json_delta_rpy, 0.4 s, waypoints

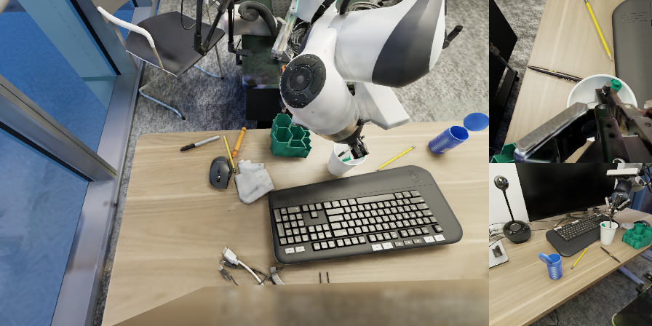R 646 21 160, -21 61 -77, 96 27 -5, 7. Camera 958 -261 651, -44 0 -90, -2 100 1

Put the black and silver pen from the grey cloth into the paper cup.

{"arm": {"position": {"x": 13.2, "y": -0.8, "z": -39.6}, "rotation": {"roll": 0.3, "pitch": -2.4, "yaw": 0.6}, "grip": 0.00}}
